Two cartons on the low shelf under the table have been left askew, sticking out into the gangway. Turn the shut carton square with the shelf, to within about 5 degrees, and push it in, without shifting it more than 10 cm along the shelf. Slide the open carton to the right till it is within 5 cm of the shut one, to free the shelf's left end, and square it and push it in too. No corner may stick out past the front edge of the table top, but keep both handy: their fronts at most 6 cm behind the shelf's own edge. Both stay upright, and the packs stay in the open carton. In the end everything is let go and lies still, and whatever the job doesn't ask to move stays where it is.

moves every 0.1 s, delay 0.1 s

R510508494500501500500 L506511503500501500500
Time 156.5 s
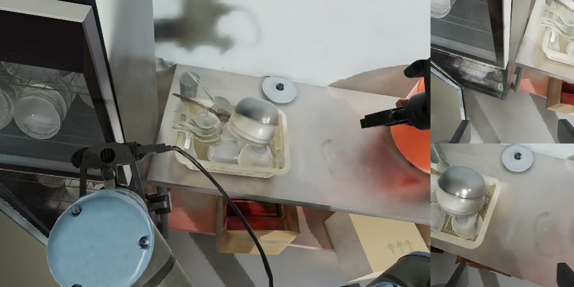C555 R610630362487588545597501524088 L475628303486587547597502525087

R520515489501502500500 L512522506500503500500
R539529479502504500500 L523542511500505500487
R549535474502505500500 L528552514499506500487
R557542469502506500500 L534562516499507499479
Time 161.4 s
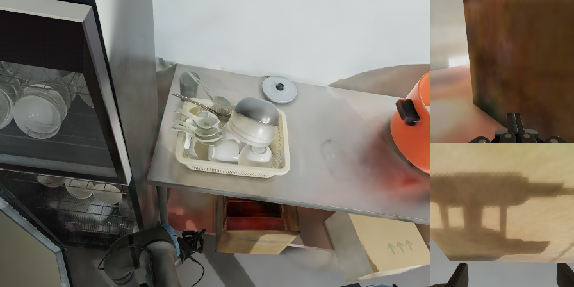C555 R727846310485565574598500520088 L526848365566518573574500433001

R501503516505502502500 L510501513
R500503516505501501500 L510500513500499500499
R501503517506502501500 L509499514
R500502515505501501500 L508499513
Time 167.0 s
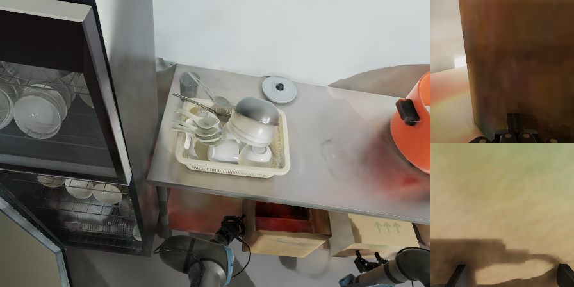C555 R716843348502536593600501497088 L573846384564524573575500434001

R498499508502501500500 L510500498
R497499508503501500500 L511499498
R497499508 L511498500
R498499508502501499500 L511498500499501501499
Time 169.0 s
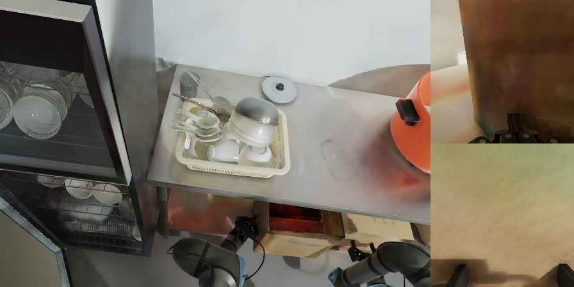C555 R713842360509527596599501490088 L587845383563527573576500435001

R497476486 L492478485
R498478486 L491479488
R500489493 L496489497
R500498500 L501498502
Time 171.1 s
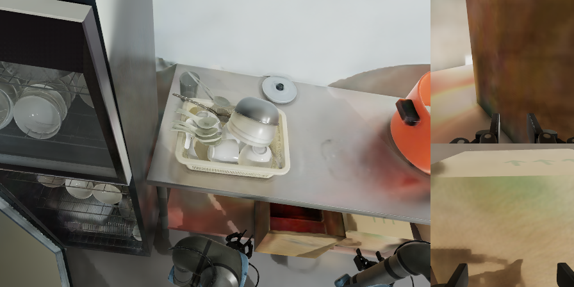C555 R711832346509536593599501490088 L576841358560522577579500439032

R501490477494500500500 L503508447503494498536
R501491477494500500500 L508509450503493498523
R501491477494500500500 L523510473503493497531
R501491476494500500500 L533510495502494498518
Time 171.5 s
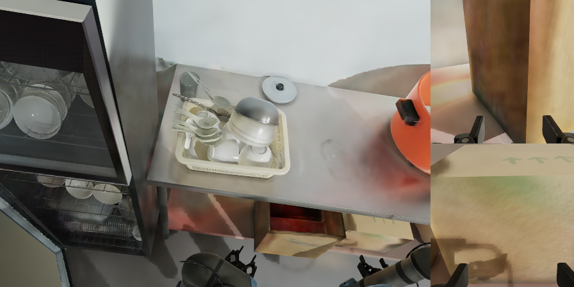C555 R711829337509543590599500490088 L578844340554518582584500445065

R502491476494500500500 L540510515502496499519
R501491476494500500500 L539509518502496499508
R502494486496500500500 L524506513501498499507
R502497494 L511503505
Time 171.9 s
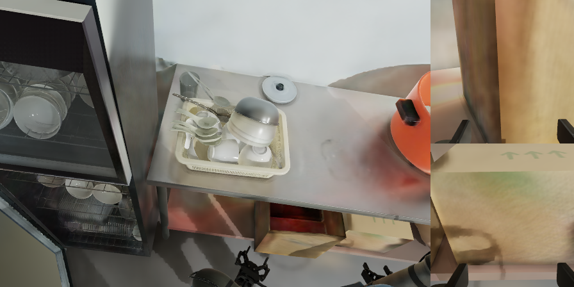C555 R711826328509549586599500490088 L591847345549514586587500450087

R502499501
L501498501
hold
hold
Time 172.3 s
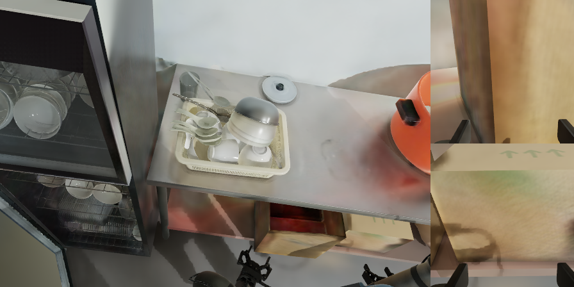C555 R711826328509550586599500490088 L592848345549514586587500450087

hold
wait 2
L503500505
L507500510501499500500
L509500514501498500500
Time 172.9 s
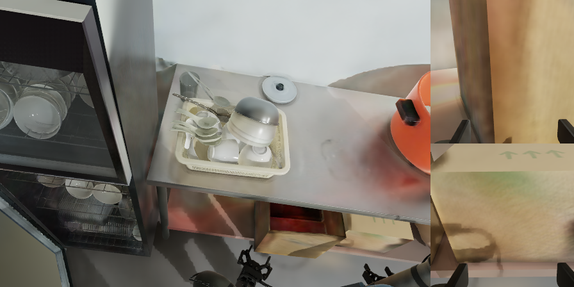C555 R712826328509550586599500490088 L593847346549514586587500450087

L508502512
L508502511500498500500
L507502509
L507502509
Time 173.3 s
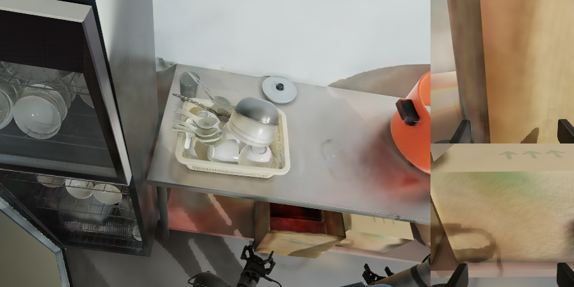C555 R712826328509550586599500490088 L596847351547513587588500453087

L506503510
L507503512
L505503510499500501500
L504502507498500502500
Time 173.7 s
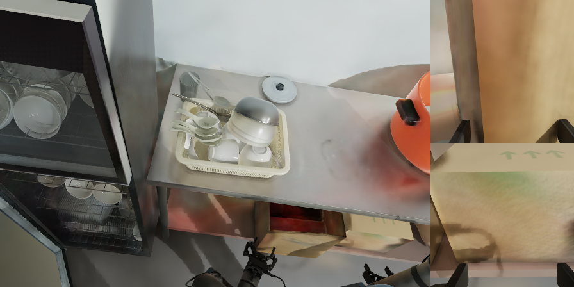C555 R712826328509550586599500490088 L598847355547513587588500453087

L503501506
L504499507
L507499511498500501500
L508500512497500502500
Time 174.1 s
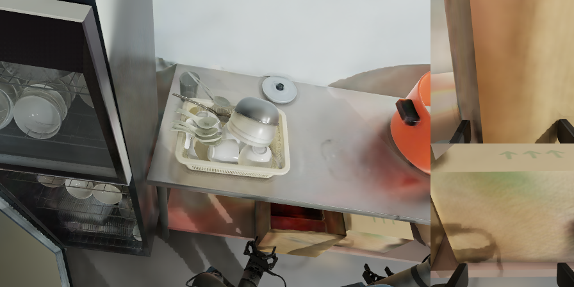C555 R712826328509550586599500490088 L599847357547514587588500453087

L506497510
L510499515497500502500
L505499508
L505500508498500501500
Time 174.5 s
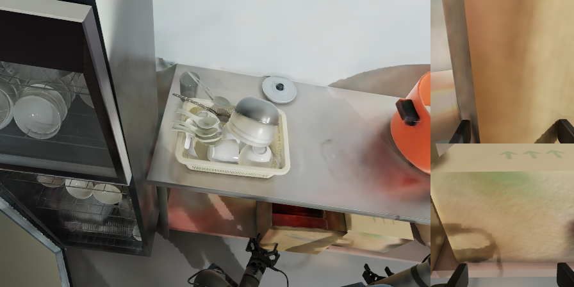C555 R712826328509550586599500490088 L602847360547517587588500453087

L505498508
L504500506
L505499508499500501500
L505499508
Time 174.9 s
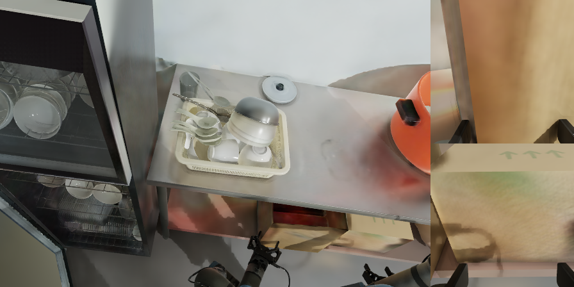C555 R712826328509550586599500490088 L603847362547519587588500453088

L504500507498500501500
L505500507498500501500
L505500506
L505500507498501501500
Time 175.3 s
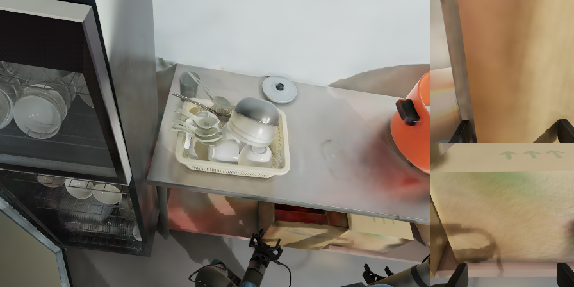C555 R712826328509550586599500490088 L605847365546521586588500453088

L505499508
L505500507
L505499508499500501500
L504500506
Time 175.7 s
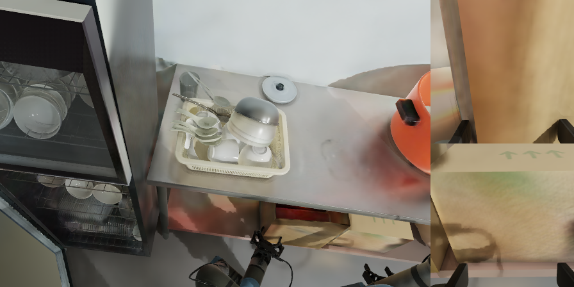C555 R712826328509550586599500490088 L607846367547523585588500452088

L504500506498500501500
L505499507
L505500507498500501500
L506499508
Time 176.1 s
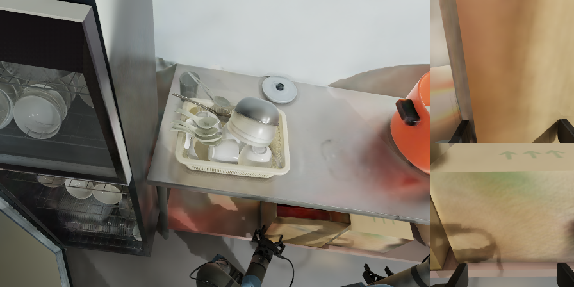C555 R712826328509550586599500490088 L608846369547524585588500452088

L505500507498500501500
L505499507
L504500505
L504499506499500501500
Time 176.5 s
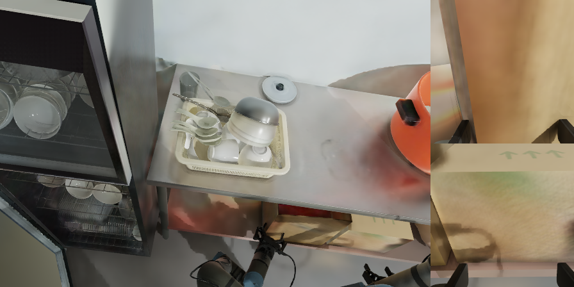C555 R712826328509550586599500490088 L610846372546526585588500452088

L497489495
L492478486
L492479486
L498490494
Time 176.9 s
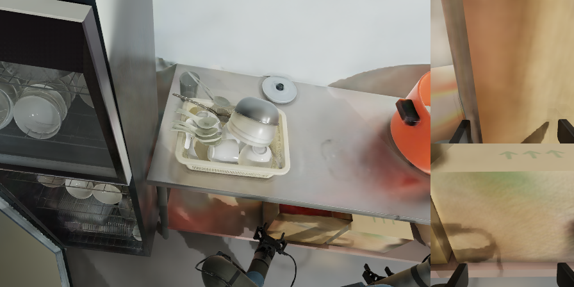C555 R712826328509550586599500490088 L609841370546528584588500452087

hold
L500502498
L500500500
hold
hold
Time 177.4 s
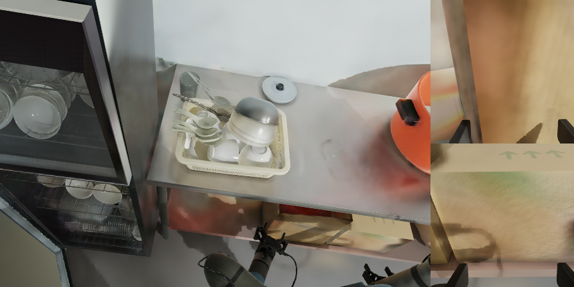C555 R712826328509550586599500490088 L609840369546527584588500452087

hold
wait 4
L497497493
L493493486499498500500
L488486473498497501500
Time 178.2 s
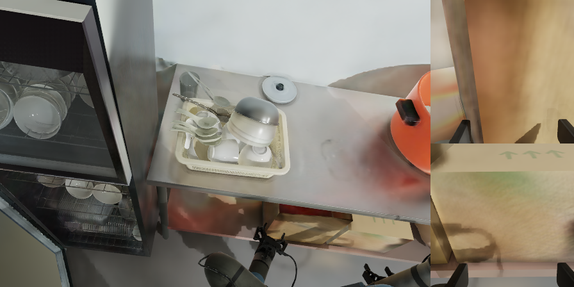C555 R712826328509550586599500490088 L608839368546528584588500452087

L485482466497496501500
L482480461497496502500
L482479461497496501500
L482480461497496502500
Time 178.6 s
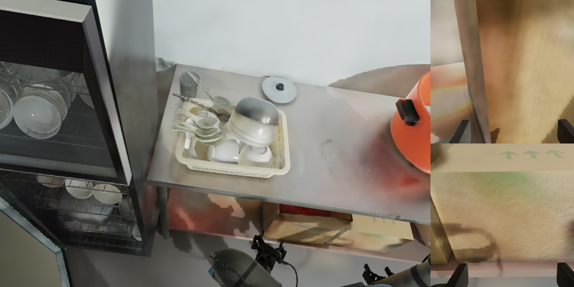C555 R712826328509550586599500490088 L602833356541532585590500456087

L483479461496497501500
L490486475498498501500
L496493489
hold
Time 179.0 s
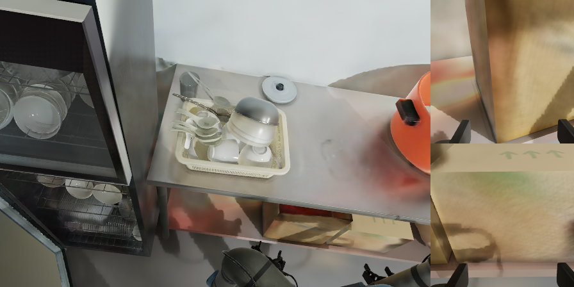C555 R712826328509550586599500490088 L597827345538536585591500460087

L499502499
L499502499
L499502499
hold
hold
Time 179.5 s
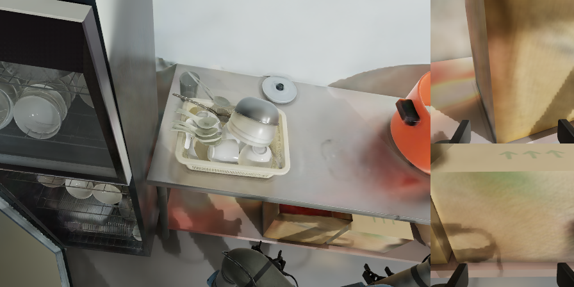C555 R712826328509550586599500490088 L597827345538535586591500460087

hold
hold
hold
hold
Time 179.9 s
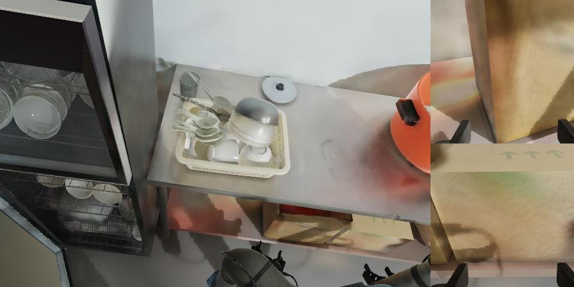C555 R712826328509550586599500490088 L597827345538535586591500460087

hold
hold
hold
hold
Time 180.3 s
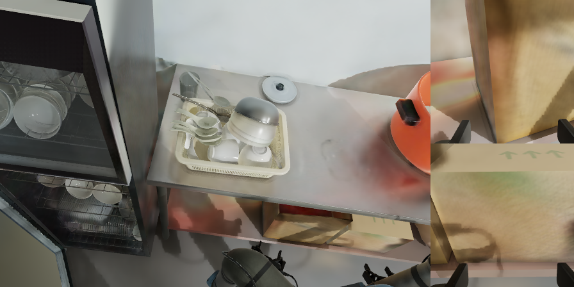C555 R712826328509550586599500490088 L597827345538535586591500460087

hold
hold
hold
hold
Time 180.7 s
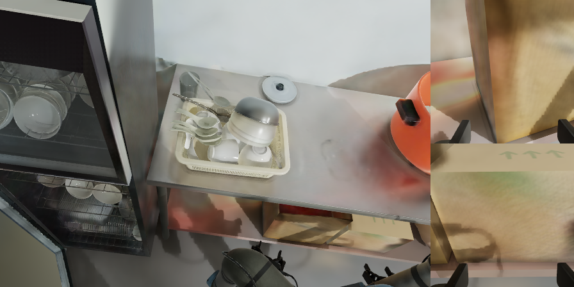C555 R712826328509550586599500490088 L597827345538535586591500460087

done
